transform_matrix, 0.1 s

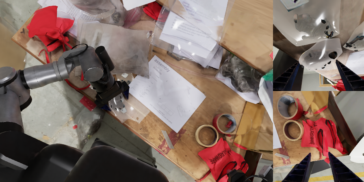R 176 -406 141, 25 3 -97, -41 -90 -13, 44. L 251 106 16, -24 -39 -89, 86 -51 0, 89. Camera 198 -7 984, 14 6 -99, 41 -91 0
right matrix: 0.874 -0.414 0.254 0.176 -0.434 -0.901 0.027 -0.406 0.218 -0.134 -0.967 0.141; gripper: 0.044
left matrix: 0.457 0.858 -0.236 0.251 0.762 -0.514 -0.394 0.106 -0.459 0.000 -0.888 0.016; gripper: 0.089

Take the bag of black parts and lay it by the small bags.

right matrix: 0.864 -0.439 0.246 0.173 -0.458 -0.889 0.022 -0.411 0.209 -0.132 -0.969 0.141
left matrix: 0.456 0.858 -0.236 0.251 0.762 -0.513 -0.394 0.106 -0.459 -0.001 -0.888 0.016; gripper: 0.075
